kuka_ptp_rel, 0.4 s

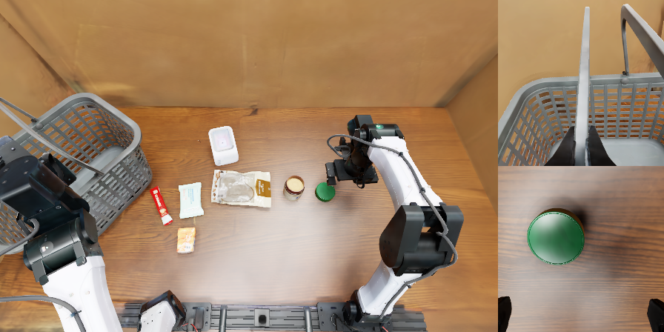R joints -1 111 95 -76 -1 -4, 367 -253 120, -1 0 -100, 2 -100 0, 92. L joints 29 61 72 -25 -27 -1, 262 484 413, 53 82 -21, 82 -56 -10, 6. Camera 31 38 858, 47 1 -88, 0 -100 -1

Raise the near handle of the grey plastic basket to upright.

R: GRIP(91.8)
L: PTP_REL {A1 -1.13, A2 0.57, A3 0.30, A4 -0.06, A5 -1.89, A6 0.54}
L: GRIP(0.0)
